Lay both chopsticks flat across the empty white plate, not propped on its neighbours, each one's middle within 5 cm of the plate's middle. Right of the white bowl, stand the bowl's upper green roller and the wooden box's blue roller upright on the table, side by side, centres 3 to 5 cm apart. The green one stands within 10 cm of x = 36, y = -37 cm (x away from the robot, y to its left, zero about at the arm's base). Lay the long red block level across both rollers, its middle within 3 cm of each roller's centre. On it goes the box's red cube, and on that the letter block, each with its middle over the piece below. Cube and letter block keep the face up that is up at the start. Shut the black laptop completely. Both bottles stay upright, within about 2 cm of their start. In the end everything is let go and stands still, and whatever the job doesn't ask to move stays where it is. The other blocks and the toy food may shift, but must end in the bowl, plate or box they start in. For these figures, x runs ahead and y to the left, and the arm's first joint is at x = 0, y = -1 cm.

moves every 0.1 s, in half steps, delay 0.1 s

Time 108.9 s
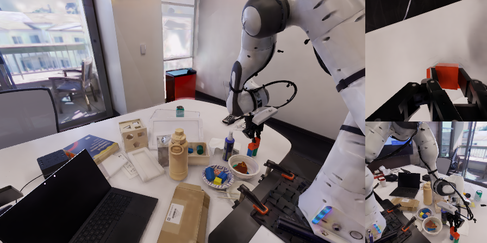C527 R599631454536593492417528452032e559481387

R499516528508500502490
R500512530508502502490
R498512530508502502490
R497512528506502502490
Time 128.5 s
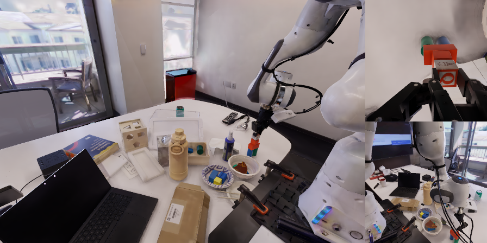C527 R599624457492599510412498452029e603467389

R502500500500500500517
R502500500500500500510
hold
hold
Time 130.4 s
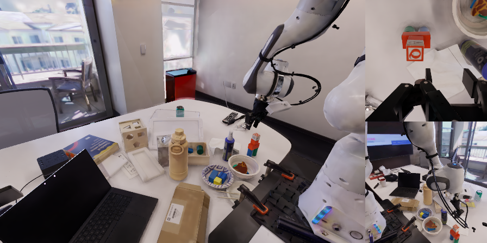C527 R584610453492599511413498451046e596457376

R416470464498498500500
R418472466498496500500
R418474466498494500500
R414476466498494502500
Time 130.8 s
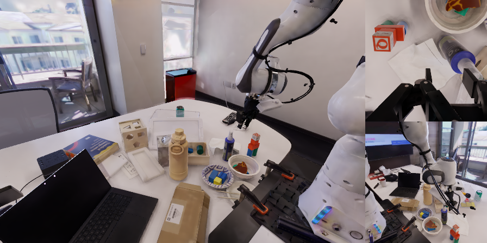C527 R571606448491599510415497448046e592455371

R412478466498494502500
R410478467500492502500
R408480467500492504500
R406480467500492504500
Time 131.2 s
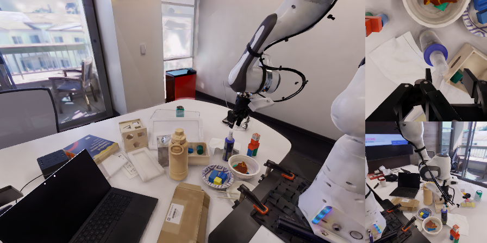C527 R558603443488599510417496444046e589453367

R406482467498492504500
R406482467498492504500
R404482467498492504500
R402482469498492506500
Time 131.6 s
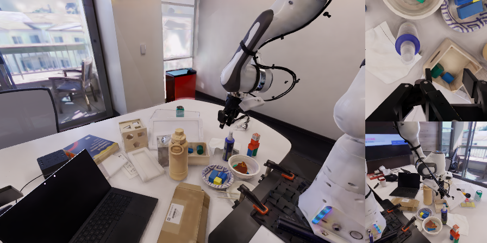C527 R545601438486599509421494439046e587452364

R400482469498492506500
R400484471498492506500
R398484473498492506500
R396486473498492508500
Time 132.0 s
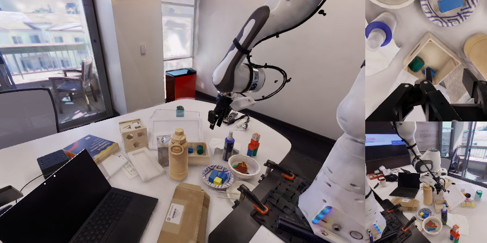C527 R532599433483598509425493434046e585452362

R395486473498492508500
R395488473498492508500
R395490473500492508500
R392494471500492508500
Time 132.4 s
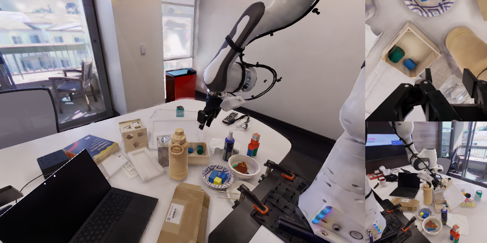C527 R521596428480598508430491429046e582452360

R390496472500492508500
R389500474501492510500
R389504474501492510500
R389508476503492510500
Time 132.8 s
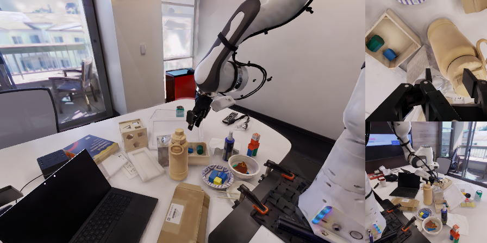C527 R506593422476597508436490424046e579452359

R387510476503492512500
R387510474503492512500
R384510472503492512500
R386512472505492512500
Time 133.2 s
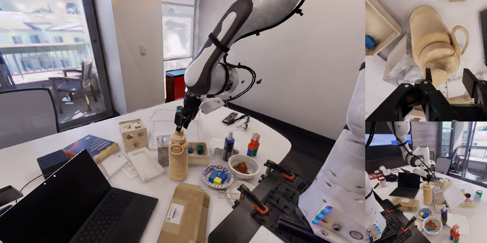C527 R493593416471595508442489419046e575454360

R384512470505492514500
R386514468507490514500
R386516466507490514500
R386518466507490514500
